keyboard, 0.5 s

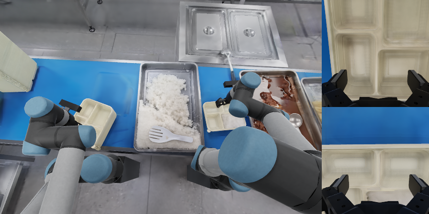R 391 868 358, 0 100 0, 100 0 9, 85. L -416 791 204, 0 100 0, 94 0 -35, 85. Camera 944, 1 93 37, 100 -1 0

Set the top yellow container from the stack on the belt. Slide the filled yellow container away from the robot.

R> f27 w1 x40 L> a1 f26 x40
